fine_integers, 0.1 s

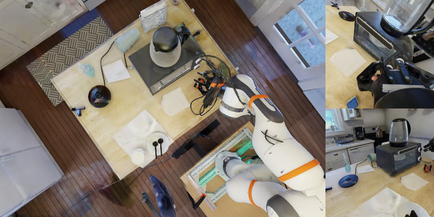R 535 -142 199, 79 17 -59, 46 -80 39, 37. Camera 493 142 1126, 3 -3 -100, -62 -78 1
53534,-14164,19888,25242,9332,13471,3662

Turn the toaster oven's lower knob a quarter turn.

52285,-16744,16258,25699,6151,13398,4317
